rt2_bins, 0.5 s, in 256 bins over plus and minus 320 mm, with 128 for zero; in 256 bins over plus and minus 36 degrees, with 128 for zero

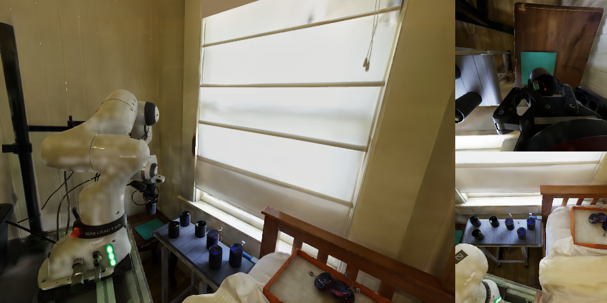R 262 546 -92, 0 0 -100, -26 96 0, 62. Camera -13 -613 556, 59 78 -22, 81 -58 7

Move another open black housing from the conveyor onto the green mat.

0 128 127 104 128 128 128 191
